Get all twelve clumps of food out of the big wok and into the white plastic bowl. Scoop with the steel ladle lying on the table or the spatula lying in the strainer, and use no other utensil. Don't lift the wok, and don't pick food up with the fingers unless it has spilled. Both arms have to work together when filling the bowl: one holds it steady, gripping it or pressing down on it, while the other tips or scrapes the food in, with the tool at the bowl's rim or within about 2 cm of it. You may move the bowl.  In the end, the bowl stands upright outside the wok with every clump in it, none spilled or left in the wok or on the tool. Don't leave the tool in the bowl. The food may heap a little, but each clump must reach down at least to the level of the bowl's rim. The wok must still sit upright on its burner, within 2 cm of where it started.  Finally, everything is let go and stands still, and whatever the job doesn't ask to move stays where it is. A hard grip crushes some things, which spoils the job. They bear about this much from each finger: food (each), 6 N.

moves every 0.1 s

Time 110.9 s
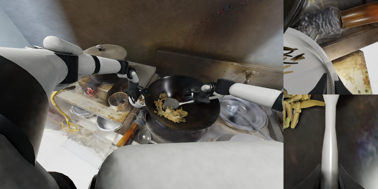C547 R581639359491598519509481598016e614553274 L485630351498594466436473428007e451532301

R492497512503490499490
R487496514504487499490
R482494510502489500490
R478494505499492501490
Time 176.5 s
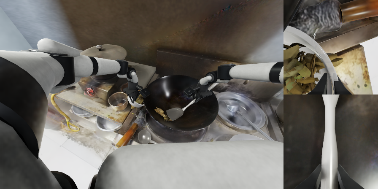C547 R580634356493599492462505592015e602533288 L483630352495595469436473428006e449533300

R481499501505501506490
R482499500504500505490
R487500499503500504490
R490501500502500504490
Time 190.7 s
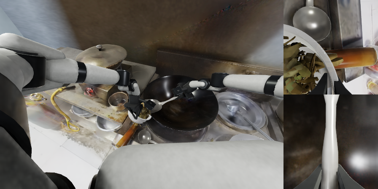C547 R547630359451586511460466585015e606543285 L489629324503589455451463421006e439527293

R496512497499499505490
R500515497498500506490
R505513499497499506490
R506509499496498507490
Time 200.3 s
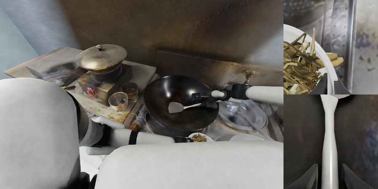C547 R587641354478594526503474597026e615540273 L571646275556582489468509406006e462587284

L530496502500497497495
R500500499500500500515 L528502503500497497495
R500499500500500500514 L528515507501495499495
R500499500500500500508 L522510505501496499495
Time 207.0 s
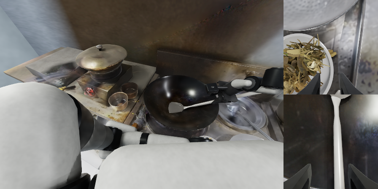C547 R591614343478594526503474597040e617518256 L579634273559581495474513404021e470590283

hold
hold
hold
hold
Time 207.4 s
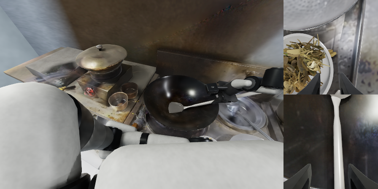C547 R591614343478594526503474597040e617518256 L579634273559581495474513404021e470590283

hold
hold
hold
hold
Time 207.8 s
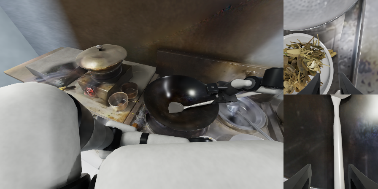C547 R591614343478594526503474597040e617518256 L579634273559581495474513404021e470590283

done
